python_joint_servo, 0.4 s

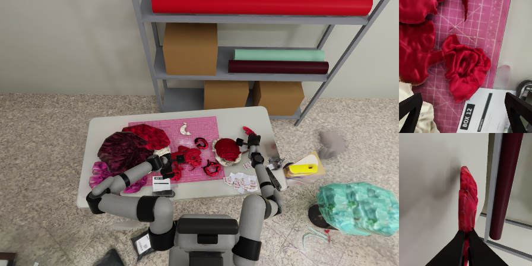R joints -13 30 -17 -77 -55 9 -8, 627 -304 47, 90 -4 -43, 43 -1 90, 3. L joints -44 69 -64 -122 16 44 -41, 367 190 91, 5 -24 -97, -97 -25 1, 89. Camera -91 24 1344, 49 1 -87, 2 -100 0
right.servo_j([-0.222, 0.523, -0.301, -1.337, -0.951, 0.154, -0.143])
right.gripper.move(0.003)
left.servo_j([-0.776, 1.200, -1.109, -2.128, 0.287, 0.765, -0.713])
left.gripper.move(0.089)

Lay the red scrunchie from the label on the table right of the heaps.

right.servo_j([-0.250, 0.460, -0.281, -1.230, -0.980, 0.117, -0.101])
right.gripper.move(0.000)
left.servo_j([-0.743, 1.197, -1.112, -2.111, 0.275, 0.743, -0.676])
left.gripper.move(0.090)
